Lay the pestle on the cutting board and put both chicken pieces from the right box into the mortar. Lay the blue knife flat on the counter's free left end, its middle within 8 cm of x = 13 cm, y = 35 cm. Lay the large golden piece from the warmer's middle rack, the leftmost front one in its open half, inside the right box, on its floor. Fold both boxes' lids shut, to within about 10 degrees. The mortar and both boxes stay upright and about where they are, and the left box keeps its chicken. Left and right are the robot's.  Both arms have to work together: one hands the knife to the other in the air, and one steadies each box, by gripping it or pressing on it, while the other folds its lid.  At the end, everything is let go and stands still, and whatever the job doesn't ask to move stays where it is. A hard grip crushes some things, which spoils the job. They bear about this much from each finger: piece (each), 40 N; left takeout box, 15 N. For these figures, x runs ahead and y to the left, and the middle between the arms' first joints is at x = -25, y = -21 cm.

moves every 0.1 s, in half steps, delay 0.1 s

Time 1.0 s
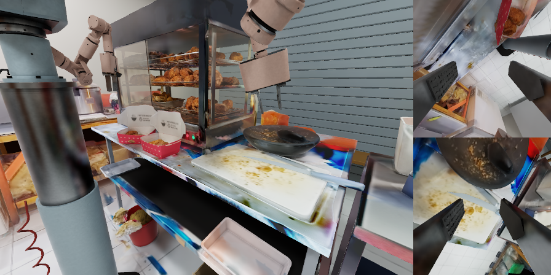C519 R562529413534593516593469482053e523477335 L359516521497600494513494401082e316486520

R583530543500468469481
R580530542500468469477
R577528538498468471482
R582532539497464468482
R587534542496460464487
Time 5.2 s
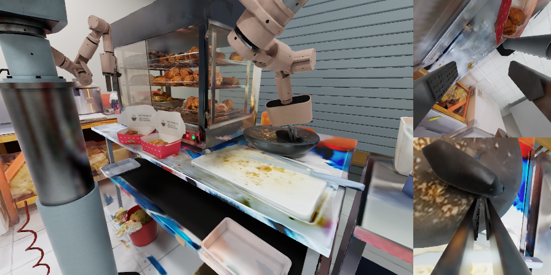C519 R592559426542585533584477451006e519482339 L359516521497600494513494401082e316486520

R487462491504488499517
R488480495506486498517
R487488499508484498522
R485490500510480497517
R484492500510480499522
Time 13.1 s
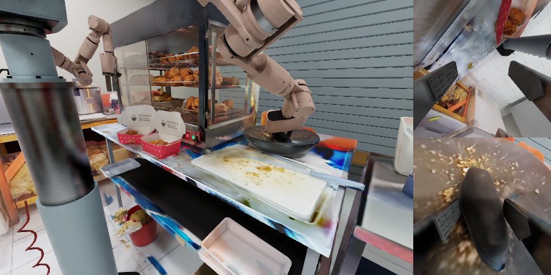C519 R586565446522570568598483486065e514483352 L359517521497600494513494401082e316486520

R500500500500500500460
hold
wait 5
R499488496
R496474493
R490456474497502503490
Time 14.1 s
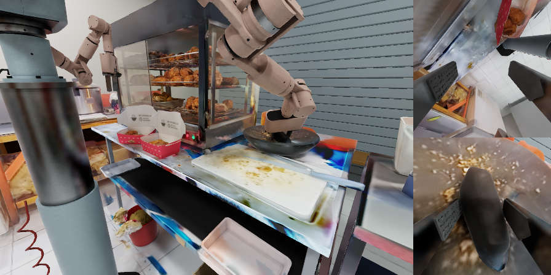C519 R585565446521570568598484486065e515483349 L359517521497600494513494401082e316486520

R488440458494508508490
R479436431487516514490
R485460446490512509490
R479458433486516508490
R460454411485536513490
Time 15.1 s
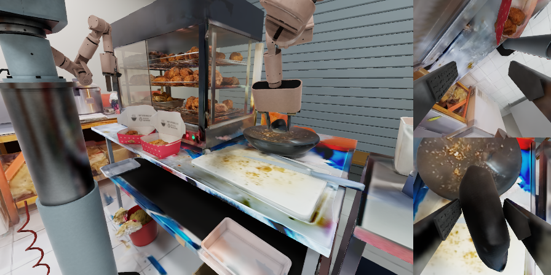C519 R568545411538584539579493439065e523478312 L359517521497600494513494401082e316486520

R432524421493560481490
R431538438495558481490
R434550450497558482490
R444562462503558481490
R449568473506558477490e420576579
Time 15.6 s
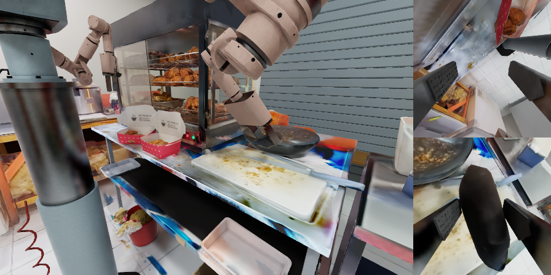C519 R553553392565575505529481406065e513493319 L359517521497600494513494401082e316486520

R458570483505550482490e423560574
R470566488506542484490
R480560495506526490490
R487556499499508496490
R498536501
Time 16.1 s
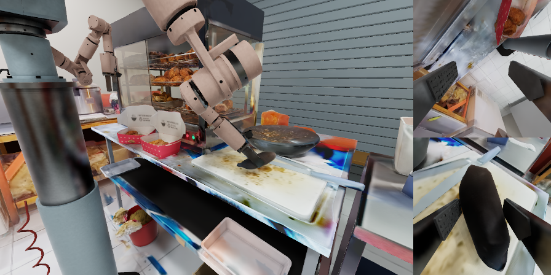C519 R545570388573566482490485402065e495507334 L359517521497600494513494401082e316486520

R498522501
R501508502502500499518
R500502500500502500518
R501498502500502500511
hold
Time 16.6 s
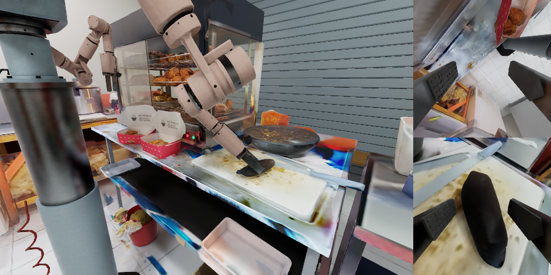C519 R545574388574565482489485402083e493509335 L359517521497600494513494401082e316486520

hold
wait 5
R494488500
R488476501
R483452507502502501500
R481434507505504505500
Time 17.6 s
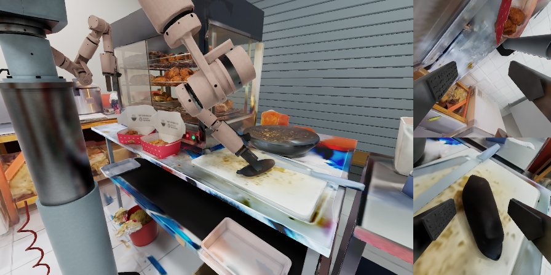C519 R543570388573565481488485402083e494508335 L359517521497600494513494401082e316486520

R515430502516516512500
R550434494524526518500
R592446489529534523488
R620460485532538526488
R637480478530542527485
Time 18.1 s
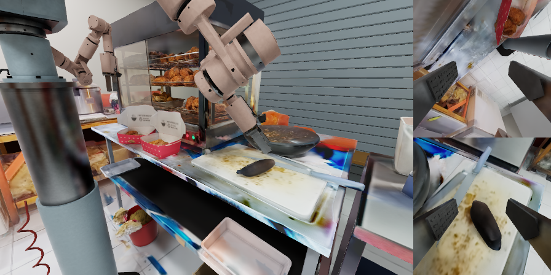C519 R554555388558580481469500405075e504501335 L359517521497600494513494401082e316486520

R637498478528542525489
R618514483524536520491
R600522484519532517493
R566518490512520513495
R537510498508512508500
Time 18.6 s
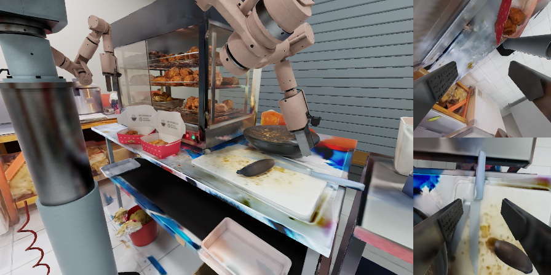C519 R585557383535592484440509421059e515489339 L359517521497600494513494401082e316486520

R517504501505506503500
R504502499
R500500500
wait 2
R504516499500500500494
R508532500500500500494
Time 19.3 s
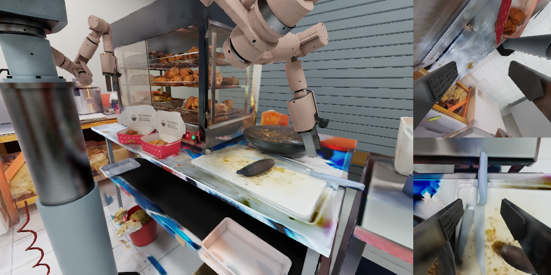C519 R589559383533594486437511423057e516486341 L359517521497600494513494401082e316486520

R514558498500502500485
R519578495498502501487
R517570495498500501494
R511558495
R506534500
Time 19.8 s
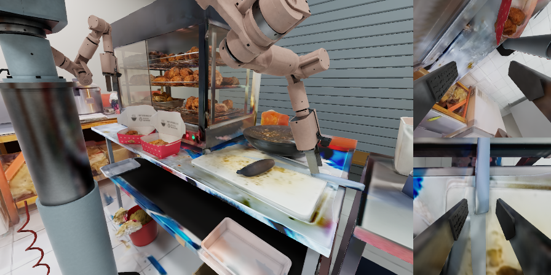C519 R593574381532593485436510424042e515486346 L359517521497600494513494401082e316486520

R501518502
R501508502500500500460
R501502502500500500460
R500500500500500500476
R500500500500500500476
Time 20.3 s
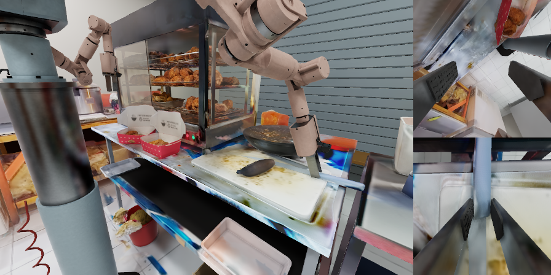C519 R593578381532593485436510424026e515485349 L359517521497600494513494401082e316485520

R500500500500500500476
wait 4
R496488495
R493476491
R478456489501492504490 Le476478517
R463438488500486508490 Le467470522
R437424491500472516490 L497498503
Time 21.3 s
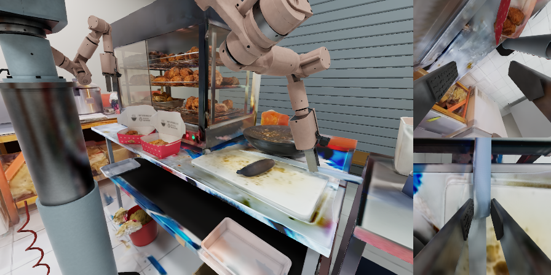C519 R589571381530594487438509422026e515487342 L359517521497600493513494401082e314484522

R416416497500458523490
R405418496500450521490 Le474474518
R398426493499448519490 Le469468521
R386438493497444519490 L497500503
R382446496497442519490
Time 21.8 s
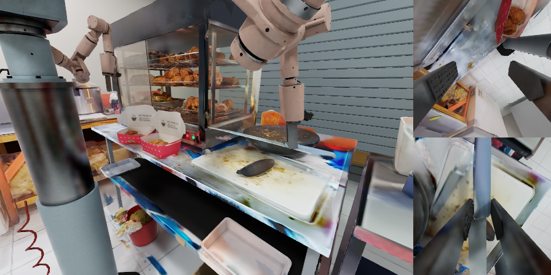C519 R565550381515599497476500403026e518488326 L359516521497600494513494401082e310480524

R378454503499440519490
R379460507500440516490 Le479476514
R377464512500440516490 L510502493498494499500e482480511
R374468519503440518490 L518504491495490497500
R375472527505442517490 L546510472489478491500
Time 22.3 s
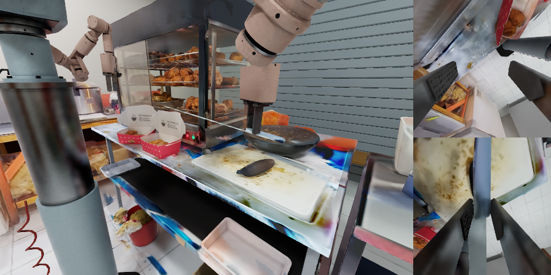C519 R532539382499600500532500405026e519487322 L360517521498600493516493402082e309478525

R376474533506442515490 L569512458484466488500
R375474542508440514490 L589508440482458488500
R373474544509442516490 L600502428481450491500
R377476549511444516490 L601490417484450496492
R378476553512446513490 L598480412486450502492
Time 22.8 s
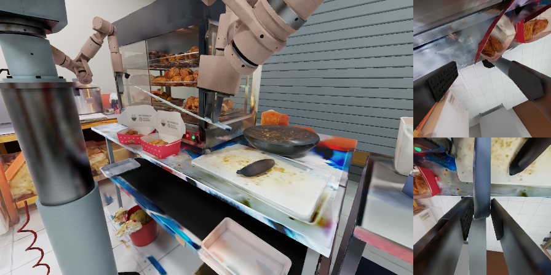C519 R500533392483599502575514436026e515489333 L380518507511598481552478417080e319482521

R379478557513448511490e481496566 L595472411488450508491
R381478563517450510490e480492568 L593468409491450511493
R385480566519452507490 L590468406493448512491e615484451
R387480569520454505490 L586470407492446515493e611482444
R384482574523456500490 L584474406492448517491
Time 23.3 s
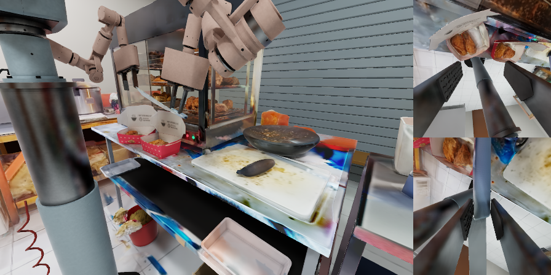C519 R469527407473596505594527480026e508490351 L404511484513596477589478459065e345481512

R389486577524460497490 L578478409492448517493
R390488581527464492490 L570490418492448517492
R393492584530470487490 L563500422492448517494
R407496574529474484490e456484558 L548508435492454515500e536478473
R419498566527480484490e464480550 L537514446493462512500e520480488
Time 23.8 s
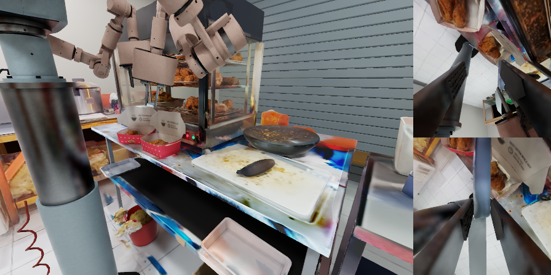C519 R441525428476595520596520517026e495490369 L421508463509596475599493510054e365476497

R448498544518488489490 L523512471496474507500
R468498526510492493490 L514508484497486505500
R485500513505496496490 L508504492499494502500
R495500504 L504502499e496488516
Le494488516
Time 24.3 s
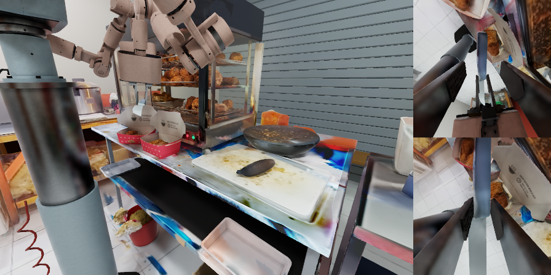C519 R431524437481594530596510527026e490488375 L426510456508596473596500527054e368474495

hold
hold
hold
hold
hold
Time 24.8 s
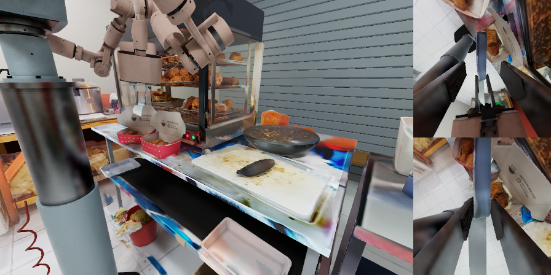C519 R431524437481594530596510527026e490488375 L426510457508596473596500527054e368473496

hold
hold
L500510494
L501520489
L501540481500498500494
L503558474500496500494e484522502
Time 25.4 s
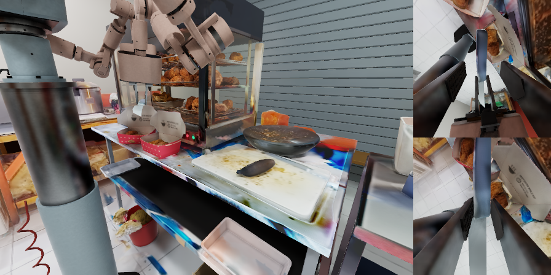C519 R431524437481594530596510527026e490488375 L426513455508596473596499528052e367474496

L502556477e483516507
L500550484
L501538487
L502530491
L501514498500500500460e494498508
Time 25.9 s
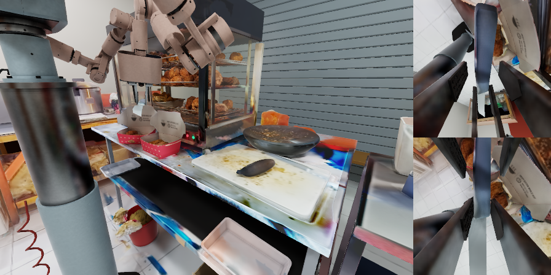C519 R431524437481594530596510527026e490488375 L427525450509596473596499529049e364479495

L500504500500500500460e497492511
L500500500500500500474
L500500500500498500474
L500502500500498500474
L500500500
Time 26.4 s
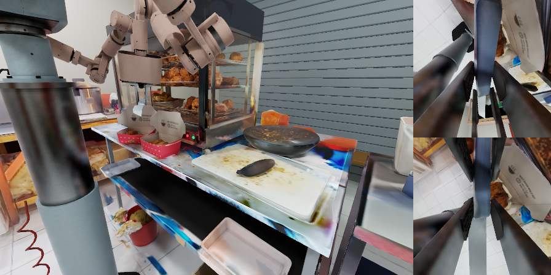C519 R431524437481594530596510527026e490488375 L427526450509596473596499529027e364479496

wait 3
R500500500500500500524
R500500500500500500524
R500500500500500500513
hold
hold
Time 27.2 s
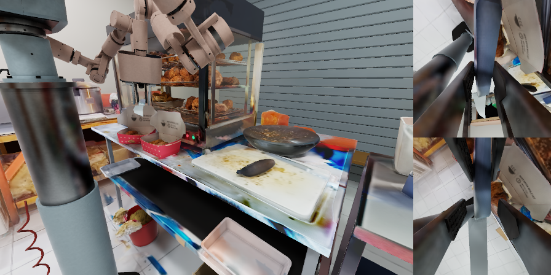C519 R431524437481594530596510528048e490487376 L427526450509596473595500530027e364479496

hold
R503492497
R505482495
R507466490500500500506
R509452487500500500506
R507458490e521462515 L490506507501500502490e493488519
R505472495e521466509 L480510516503498503490e486488525
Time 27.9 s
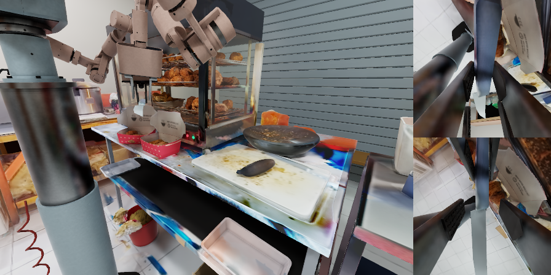C519 R432517434481594529596511527054e491484378 L427526450508596473596500530027e363479497

R508490498501494496500 L455518538507496509490
R506502500498490494500 L436526551508496512490
R511512503495478491500 L415536566508494514490
R518518505495468489500e520470505 L400540574508492514490
R527536509492464486509e521470502 L393540576506492515490
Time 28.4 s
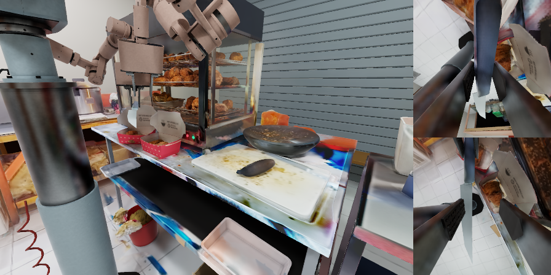C519 R434516434483595525592506540054e494478379 L412532462501598480594506533027e353481504

R537554514493460481509 L393538576504494513490e414542526
R540578518494462479511 L391536578503494512490e407542522
R541596520496464478508 L388536573501492512490
R536610517498464480509 L388534573501492510490
R530618512503464481507 L387532578500492508490
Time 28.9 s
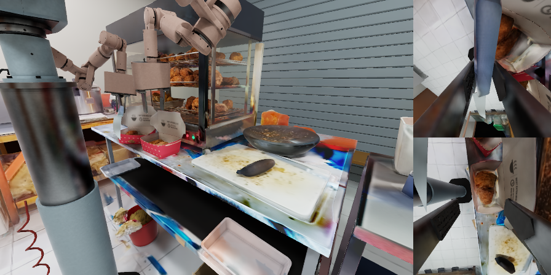C519 R444535439493598516570493571072e497476378 L384542481491598483591515538026e330489512

R523602506504468484505 L389530577500494506490
R518588503504474486500 L387528580500492506490e385512505
R511560501503484489500 L391526578499492504490e387510499
R506536500500490494500 L393528578497490503490
R502516499 L391526585499488502490
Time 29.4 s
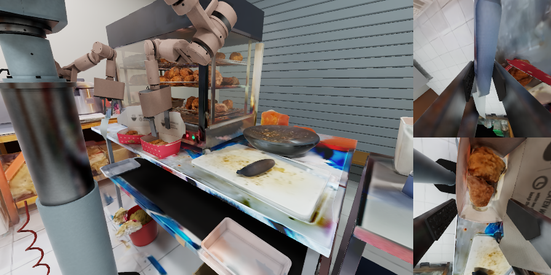C519 R449557440501598519550483585078e496482375 L355549502488597482589519542026e301491516

R500504500 L396524588500488500490
L399526591499488498490
L400526597501486498490e411478486
L410528602500482494490e424480482
L420532606499480490490
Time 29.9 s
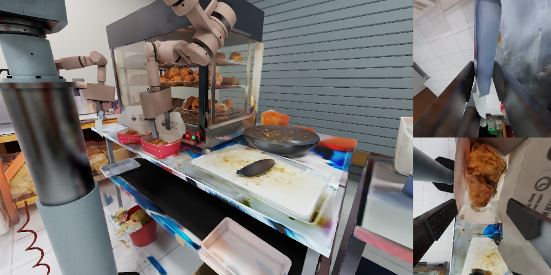C519 R449558441502598519548483586078e496482375 L331556525492598480585517549026e275486514

L431534609501476487490
L440538612502472485490
L453544613501470483490
L462548615500468484490
L476546598500472484490
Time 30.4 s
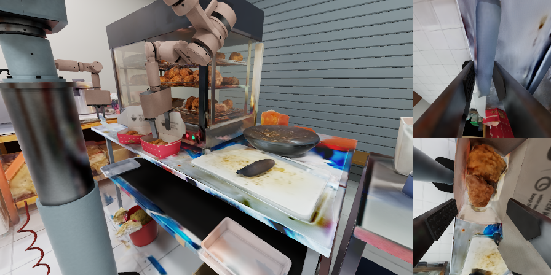C519 R449558441502598519548483586078e496482375 L314567555510598481574506567026e268482514

L489544578500476485490
L501546541500484492490
L510548514499492496490
L511540501
L506530498
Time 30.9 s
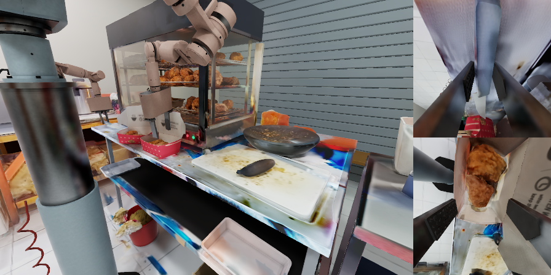C519 R449558441502598519548483586078e496482375 L312579569521596483564500577026e278483517

L503516497500500500523
L499504498500500500523
L498502501500500500512
hold
hold
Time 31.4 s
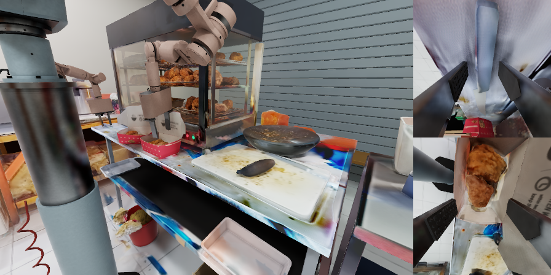C519 R449558441502598519548483586078e496482375 L313582569522596483563499577048e279484517

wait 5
L499486502
L495472504
L493444498502510501500
L492420492504518501500
L498422469511536503495
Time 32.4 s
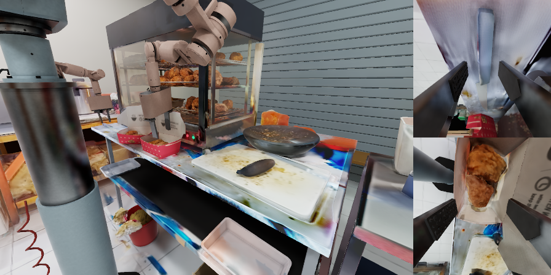C519 R449558441502598519548483586078e496482375 L313574568520596483567499574048e275482517

L507430450514552506495
L509438437517560508493
L515442434517562508494
L515442429517564508493e466490483
L515442429519564507495e471490487
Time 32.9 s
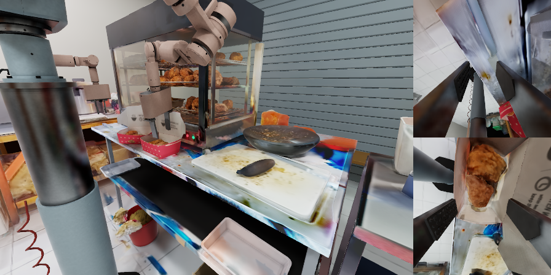C519 R449558441502598519548483586078e496482375 L316556554508599490595495532038e262477513

L516448437516556506494
L513456449512548507495
L511470466509532504500
L507482479505520503500
L502490491502510501500
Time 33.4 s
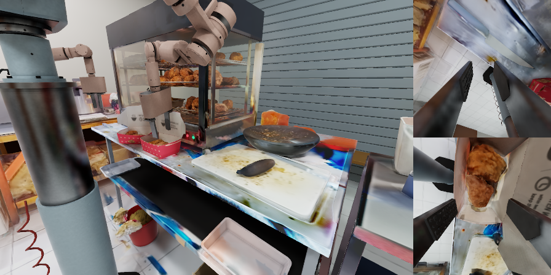C519 R449558441502598519548483586078e496482375 L320544541502600500600498490032e257475511

hold
hold
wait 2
R501514502
R504526505500502500500
R504552507
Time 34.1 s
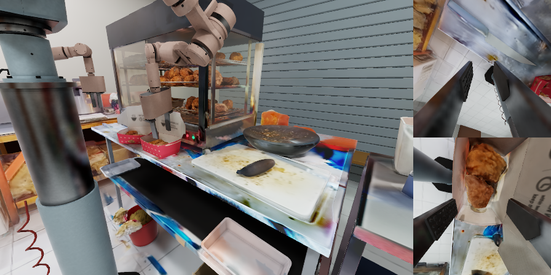C519 R449560441502598519549483586078e495483374 L320544540501600500599499488032e257475511

R505572511500504500500
R504574505
R502568501
R500552500
R499534498
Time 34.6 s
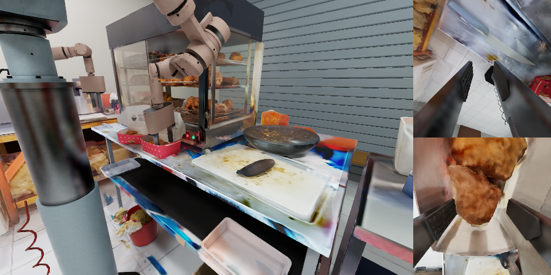C519 R450576443502598519550483585078e491489372 L320544540501600500599499488032e257475511

R499514498500500500495
R499504498500500500495
R500500500500500500491
R500500500500500500491
R500500500500500500491
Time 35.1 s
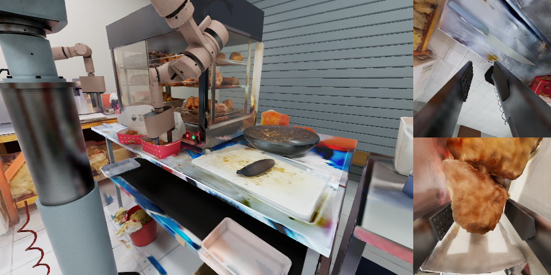C519 R450579443502598519551483585070e490491371 L320544540501600500599499488032e257475511

R500500500500500500491
R500500500500500500491
R500500500500500500491
R500500500500500500491
R500500500500500500495
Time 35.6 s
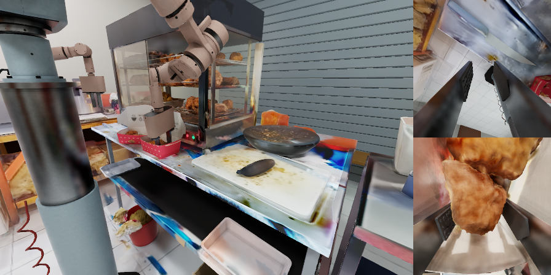C519 R450579443502598519551483585062e490491371 L320544540501600500599499488032e257475511

R500500500500500500495
R500500500500500500495
R500500500500500500505
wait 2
R500488500
R498474501
R499446496
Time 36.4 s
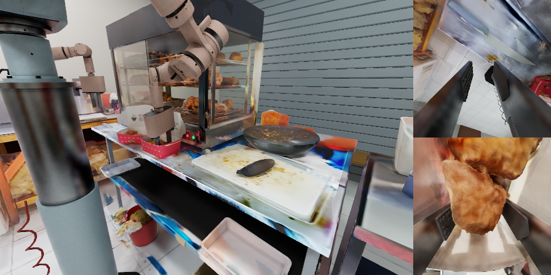C519 R450578443502598519550483585062e491490371 L320544540501600500599499488032e257475511

R500422494
R520418476500508500500
R536424459501516502500
R560428439501522504500
R577426426499530504500
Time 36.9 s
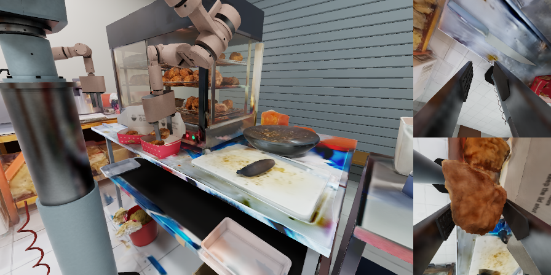C519 R454560436502598518558484580062e500484369 L320544540501600500599499488032e257475511

R596430427501534504500
R602436436502536506500
R613444445504542507500
R620448454506546507500
R627456464508548506500
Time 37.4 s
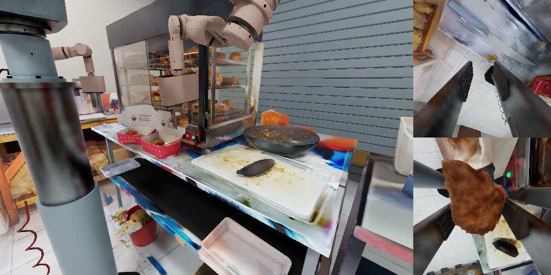C519 R479543419502598519582487555062e518476349 L320544540501600500599499488032e257475511

R634460473510552506500
R635468487511556503500
R637472501514558504500
R636482518518558503500e516476452
R635488528519562501500e510486470
